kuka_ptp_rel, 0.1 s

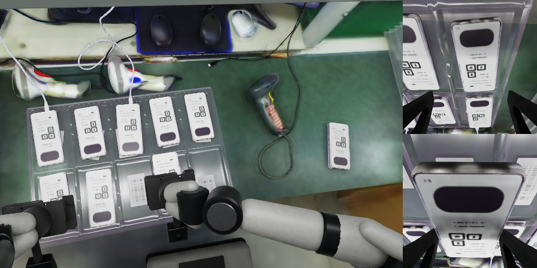R joints -59 3 -75 -78 -56 -17 -68, 460 130 86, 34 0 -94, -3 100 0, 62. L joints -51 68 -60 -85 -89 -48 -11, 434 391 90, 27 1 -96, -2 100 1, 79. Camera 400 165 772, 23 -18 -96, -15 -98 15

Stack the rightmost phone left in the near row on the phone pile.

R: PTP_REL {A1 -0.53, A2 2.54, A3 -0.31, A4 -1.77, A5 0.40, A6 0.08, A7 0.37}
R: GRIP(20.9)
L: PTP_REL {A1 0.00, A2 -0.90, A3 -0.37, A4 -0.52, A5 1.28, A6 0.36, A7 -1.92}
L: GRIP(78.7)
